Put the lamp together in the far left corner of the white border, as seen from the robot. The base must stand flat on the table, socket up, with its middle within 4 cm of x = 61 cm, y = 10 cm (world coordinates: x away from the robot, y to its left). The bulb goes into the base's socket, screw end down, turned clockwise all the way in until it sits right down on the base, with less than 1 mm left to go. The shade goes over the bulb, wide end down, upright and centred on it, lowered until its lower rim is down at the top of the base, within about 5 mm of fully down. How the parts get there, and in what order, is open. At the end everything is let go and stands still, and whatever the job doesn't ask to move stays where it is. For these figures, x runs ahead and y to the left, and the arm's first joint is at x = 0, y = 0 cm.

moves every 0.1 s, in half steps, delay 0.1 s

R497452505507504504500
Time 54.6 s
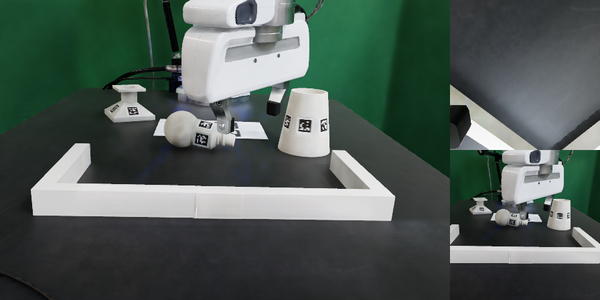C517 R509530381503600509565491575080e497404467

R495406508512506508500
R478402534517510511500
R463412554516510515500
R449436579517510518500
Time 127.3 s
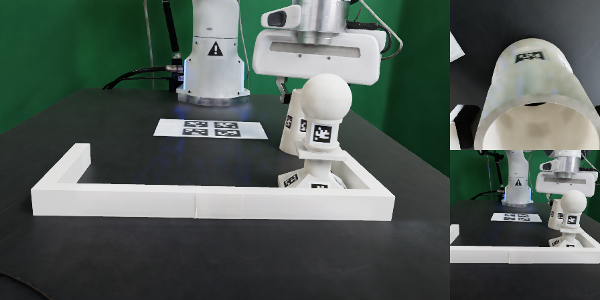C517 R537533427500600501592500460066e516391492

R493406503
R493374481
R496358462
R491364432
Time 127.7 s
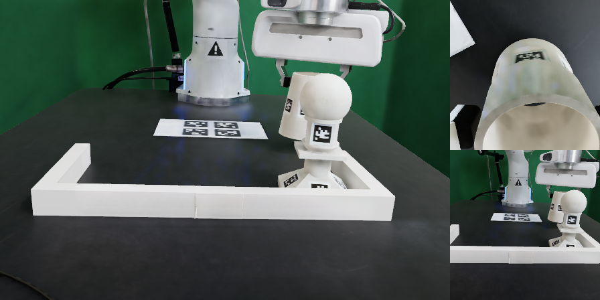C517 R536523425500600500592500461066e511388496

R487376406
R483392387
R480402375500500507490
R479408370501498510490
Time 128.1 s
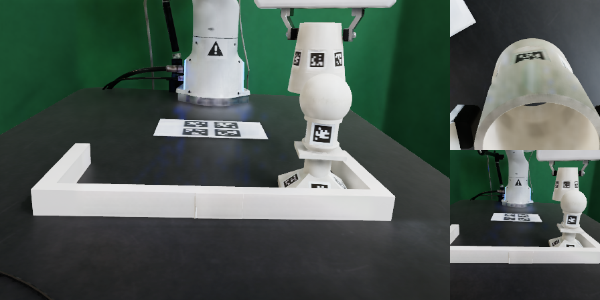C517 R535504414505600500591495460066e501384503

R478410367501498510490
R479414363502500511490
R480420361502500511490
R483430356504500512490
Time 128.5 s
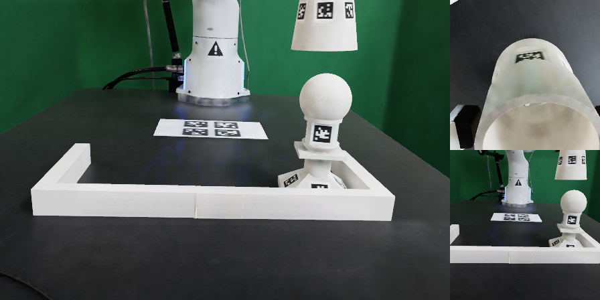C517 R533488398505600499592495461066e501384501

R486440351505500510490
R493498381505502510490
R497546412505502510490
R499582442505500510490
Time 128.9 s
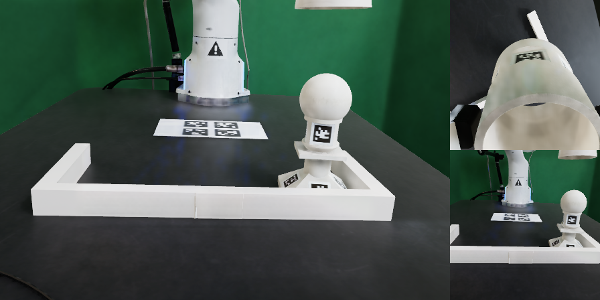C517 R530477383505600499592495461066e506387495

R500586460503500509490
R498562466502500508490
R500548471
R500538474
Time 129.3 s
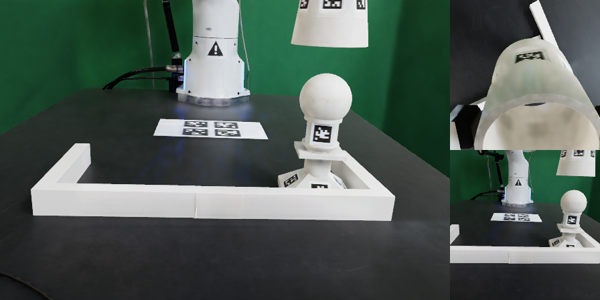C517 R530488380502600501592499461066e512391488

R500534474
R499536476
R499538476
R500538478
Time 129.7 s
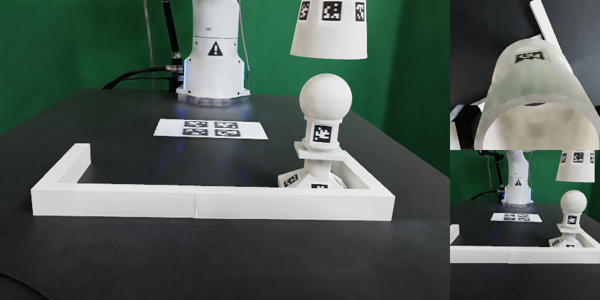C517 R530490379502600501592499461066e513392487

R500540478e508518469
R500540481e508518469
R497532482
R496526483
